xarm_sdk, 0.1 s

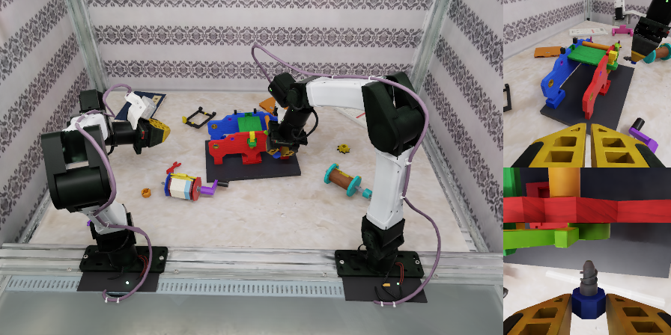R 295 -68 97, 18 27 -95, 13 -96 -25, 22. L 267 225 188, 49 -82 -29, -86 -51 0, 0. Camera -534 -14 820, 73 2 -69, 2 -100 0
right.set_servo_cartesian([295.4, -68.0, 97.4, -165.3, -11.9, 4.5])
right.set_gripper_position(200)
left.set_servo_cartesian([266.8, 225.0, 188.2, -179.8, -72.9, -59.6])
left.set_gripper_position(0)

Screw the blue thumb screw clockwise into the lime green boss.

right.set_servo_cartesian([299.9, -67.6, 97.4, -165.5, -11.8, 4.6])
right.set_gripper_position(0)
left.set_servo_cartesian([266.8, 224.9, 188.3, -179.8, -72.9, -59.7])
